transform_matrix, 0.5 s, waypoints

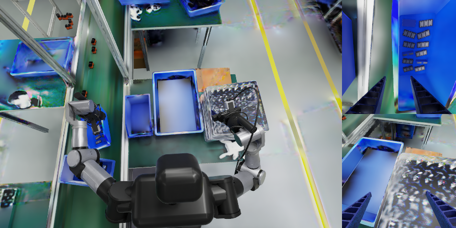R 442 -320 315, 78 22 -58, 26 -96 -1, 103. L 458 448 171, 0 0 -100, -23 97 0, 48. Camera 75 -1 1278, 34 -2 -94, -7 -100 0
right matrix: 0.563 0.264 0.783 0.442 0.148 -0.965 0.218 -0.320 0.813 -0.006 -0.582 0.315; gripper: 0.103
left matrix: -0.973 -0.232 0.000 0.458 -0.232 0.973 -0.001 0.448 0.000 -0.001 -1.000 0.171; gripper: 0.048

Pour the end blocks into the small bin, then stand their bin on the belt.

left matrix: -0.973 -0.232 0.000 0.457 -0.232 0.973 0.007 0.445 -0.001 0.007 -1.000 0.139; gripper: 0.041
